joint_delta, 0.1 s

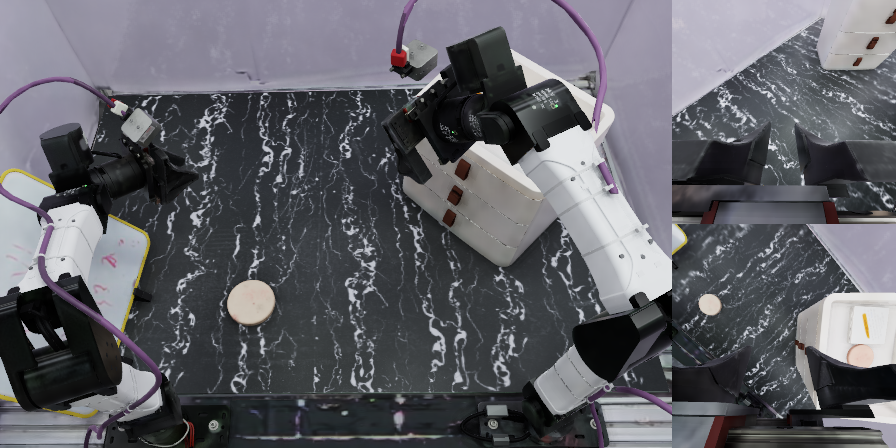R joints 27 91 107 -62 -11 -15, 337 -111 307, 53 47 -71, 70 -71 6, 90. L joints 17 84 58 -8 61 29, 389 279 201, 64 -71 -27, -74 -67 2, 40. Camera -180 0 950, 51 2 -86, 0 -100 -3

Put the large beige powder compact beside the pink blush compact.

R552484425594562553501 L500500500500500500501
